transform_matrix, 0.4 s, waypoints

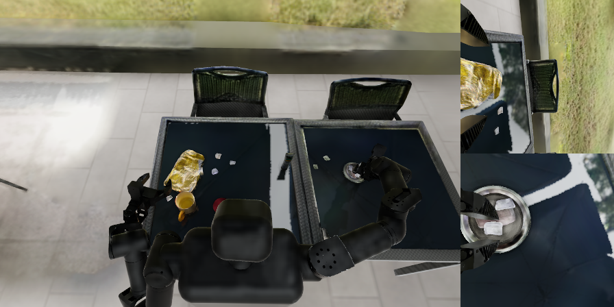R 491 -639 37, 35 -20 -91, -50 -87 0, 31. L 370 333 229, 92 -26 -30, -27 -96 2, 94. Camera -115 26 1223, 52 1 -86, 1 -100 0
right matrix: 0.794 -0.497 0.350 0.491 -0.455 -0.868 -0.201 -0.639 0.404 0.000 -0.915 0.037; gripper: 0.031
left matrix: 0.291 -0.267 0.919 0.370 -0.066 -0.964 -0.259 0.333 0.954 0.015 -0.298 0.229; gripper: 0.094

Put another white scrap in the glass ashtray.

right matrix: 0.793 -0.500 0.349 0.475 -0.456 -0.866 -0.204 -0.630 0.404 0.003 -0.915 0.123; gripper: 0.045
